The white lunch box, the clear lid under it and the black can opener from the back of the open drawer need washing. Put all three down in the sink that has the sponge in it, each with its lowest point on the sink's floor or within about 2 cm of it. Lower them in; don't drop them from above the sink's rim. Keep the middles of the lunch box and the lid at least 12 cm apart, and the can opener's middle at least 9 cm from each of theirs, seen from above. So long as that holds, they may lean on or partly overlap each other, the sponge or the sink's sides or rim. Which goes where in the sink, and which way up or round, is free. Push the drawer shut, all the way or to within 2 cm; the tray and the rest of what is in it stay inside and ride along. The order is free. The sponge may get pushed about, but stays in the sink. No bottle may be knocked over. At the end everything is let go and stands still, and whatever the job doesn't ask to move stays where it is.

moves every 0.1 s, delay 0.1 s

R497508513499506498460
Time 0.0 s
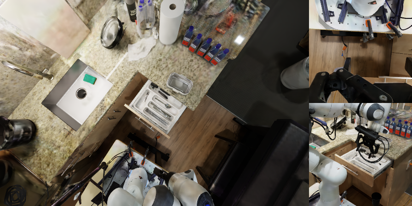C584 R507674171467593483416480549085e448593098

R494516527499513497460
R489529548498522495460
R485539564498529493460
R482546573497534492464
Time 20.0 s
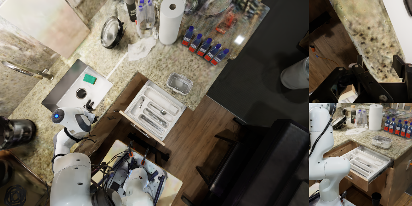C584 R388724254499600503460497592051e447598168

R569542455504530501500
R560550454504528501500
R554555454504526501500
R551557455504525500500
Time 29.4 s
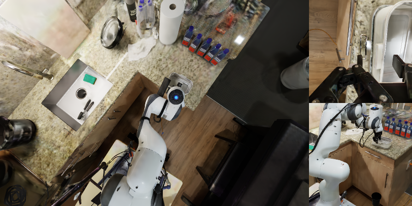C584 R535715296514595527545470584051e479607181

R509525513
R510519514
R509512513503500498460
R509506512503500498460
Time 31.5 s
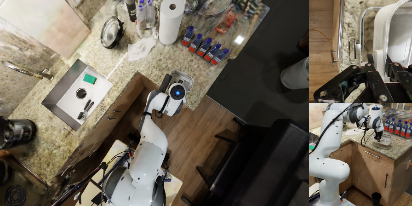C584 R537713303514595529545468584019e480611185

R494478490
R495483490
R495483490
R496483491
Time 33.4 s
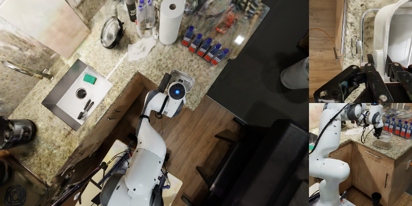C584 R535706301515595526545470584019e478607181

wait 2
R487501505500497500490
R474501510500494500490
R451502517500489500490
R434502522500485500490
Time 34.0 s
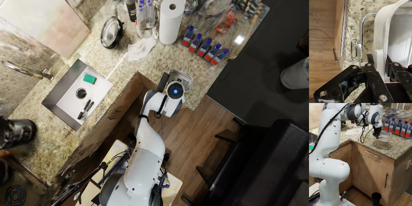C584 R532706302514595527543469585019e477607181

R421502525500481500490
R416502525500479500490
R415502523500477500490
R416501522500477500490
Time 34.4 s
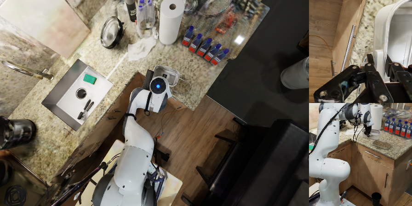C584 R508707310509595529529469591019e472607183

R417501521500477500490
R418501521500477500490
R417501520500477500490
R417502520500477500490
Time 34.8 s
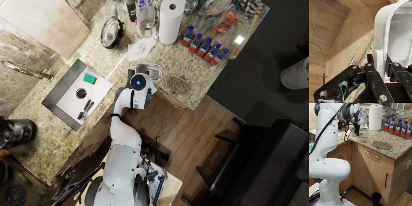C584 R480707316502595531509469595019e466608184

R416504518499478499490
R415505516499478499490
R414505512499478499490
R414505509498477500490
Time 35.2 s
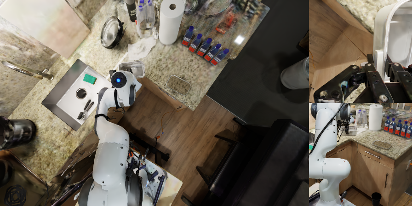C584 R453706319496595532489468594019e460609185

R415505504498478500490
R415505501497478499490
R416505497497478499490
R415504494497478499490
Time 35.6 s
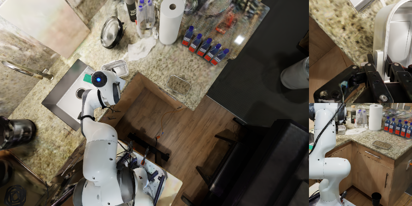C584 R425707320490594531469467589019e454612187

R415504491498478499490
R416504488498478499490
R416505484498478499490
R417505482498478499490
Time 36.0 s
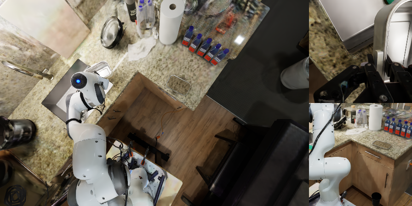C584 R398707315484595528452467581019e447615188

R418505479498479499490
R419504476497479499490
R420504473497479499490
R421504471498479499490
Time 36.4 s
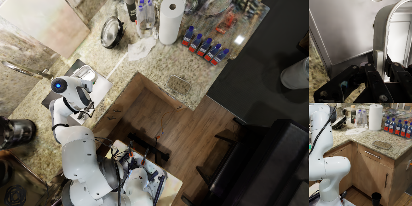C584 R371708307479595525436468570019e440618188

R422504469498479499490
R422504468498479499490
R423508468498479499490
R424511468498479500490
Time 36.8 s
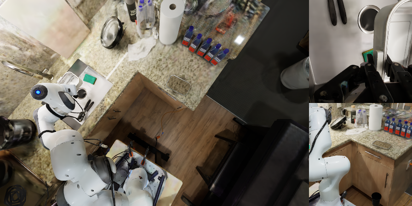C584 R346708295475595520424468556019e432622188

R434528472498481500490
R443544476498484499490
R464563486498488499490
R479575494498492500490
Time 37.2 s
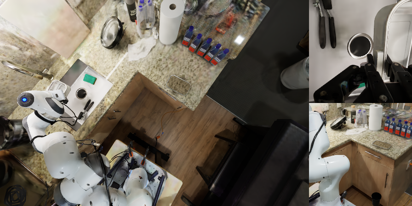C584 R325715284473595515415469542019e423629188

R492580502499495501490
R499581506500497501490
R502576507
R502570506
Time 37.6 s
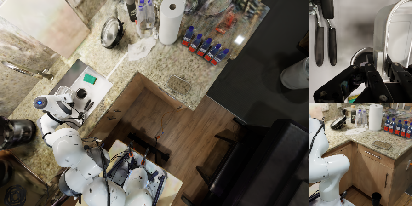C584 R322739280473596512413470540019e419640191

R500556506
R499544506
R498531507
R498523508
